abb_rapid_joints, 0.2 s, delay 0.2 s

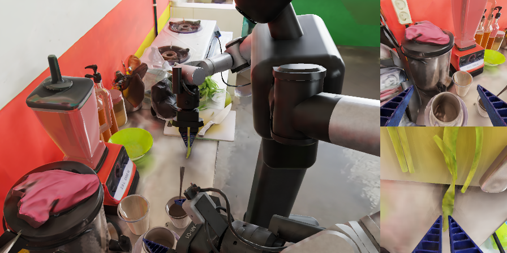R joints -30 -46 37 -111 -62 81 43, 282 -112 17, -3 29 -96, -99 -12 0, 12. L joints 87 59 49 -124 11 -41 32, 246 409 303, 88 -39 -28, -41 -91 -1, 103. Camera 138 718 823, 12 -75 -64, -99 -16 -1
T_ROB_R: MoveAbsJ [-30.0,-45.7,36.7,-111.2,-62.1,80.6,42.6], vmax, fine, tool0;
T_ROB_R: g_MoveTo 11.7;
T_ROB_L: MoveAbsJ [86.7,59.3,49.3,-124.3,10.6,-41.2,31.9], vmax, fine, tool0;
T_ROB_L: g_MoveTo 103.4;

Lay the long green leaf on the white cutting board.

T_ROB_R: MoveAbsJ [-31.3,-47.1,34.8,-114.7,-64.4,83.5,45.0], vmax, fine, tool0;
T_ROB_R: g_MoveTo 10.4;
